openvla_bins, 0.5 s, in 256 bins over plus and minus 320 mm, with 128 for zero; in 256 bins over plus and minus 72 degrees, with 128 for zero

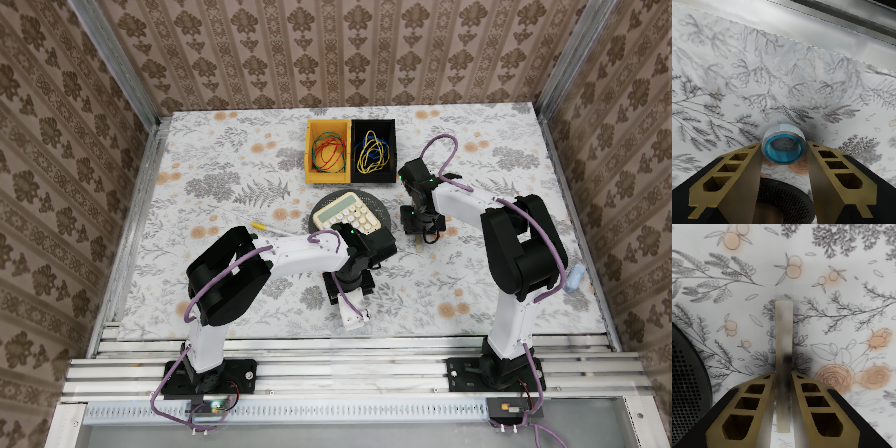R 206 13 1062, 3 31 95, 100 -2 -3, 12. L 30 165 979, 4 53 85, -96 26 -12, 42. Camera 952, -3 -49 -87

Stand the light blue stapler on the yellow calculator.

128 128 127 128 128 128 98 128 127 127 128 127 128 170
